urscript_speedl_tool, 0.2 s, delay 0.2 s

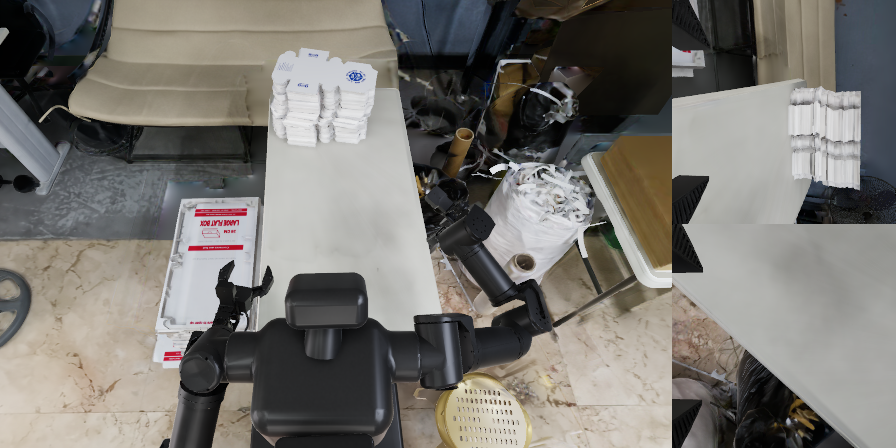R 367 1148 691, -9 93 36, 68 -21 70, 108. L -252 1143 558, 14 27 95, 99 1 -15, 108. Camera 1261, 1 85 52, 100 -1 0

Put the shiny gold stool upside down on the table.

speedl(in_tool([-0.140, -0.064, -0.017, 0.15, -0.61, -0.53]), a=5) # right
rq_move(0) # right
speedl(in_tool([0.000, 0.000, 0.000, 0.00, 0.00, 0.00]), a=5) # left
rq_move(0) # left
